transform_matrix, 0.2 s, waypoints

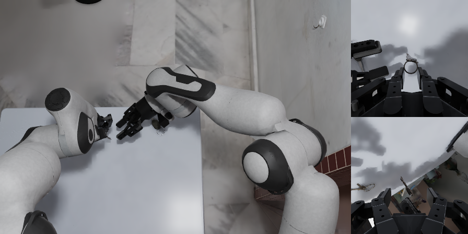R 444 199 118, -50 75 -44, -79 -18 58, 60. L 439 264 131, 4 -12 -99, -36 93 -13, 22. Camera 126 -5 1239, 31 1 -95, 3 -100 0
right matrix: -0.350 -0.795 -0.496 0.444 -0.640 -0.184 0.746 0.199 -0.684 0.579 -0.444 0.118; gripper: 0.060
left matrix: -0.934 -0.356 0.042 0.439 -0.358 0.925 -0.124 0.264 0.005 -0.131 -0.991 0.131; gripper: 0.022

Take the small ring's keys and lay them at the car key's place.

right matrix: -0.430 -0.749 -0.504 0.443 -0.630 -0.152 0.762 0.204 -0.647 0.645 -0.406 0.122
left matrix: -0.954 -0.296 0.043 0.441 -0.299 0.945 -0.131 0.258 -0.002 -0.138 -0.990 0.131; gripper: 0.000
